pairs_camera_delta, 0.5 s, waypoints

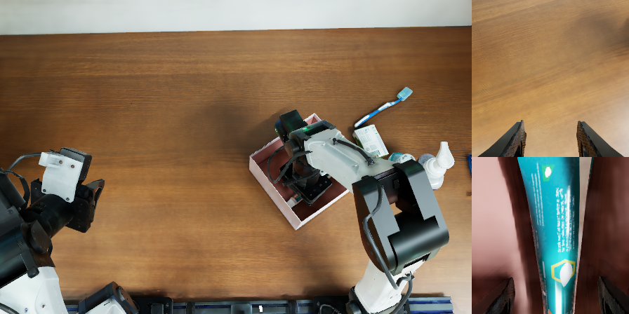R 161 81 936, 10 44 89, 63 66 -40, 56. L -262 46 707, 24 -40 89, 95 28 -13, 35. Camera 920, -1 -37 -93

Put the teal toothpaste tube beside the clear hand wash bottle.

R: position x=+0 y=+0 z=+1 rotation rx=-0.2 ry=-0.8 rz=+0.3 grip=-47 | L: position x=+0 y=+0 z=+0 rotation rx=+0.0 ry=+0.1 rz=+0.0 grip=+1
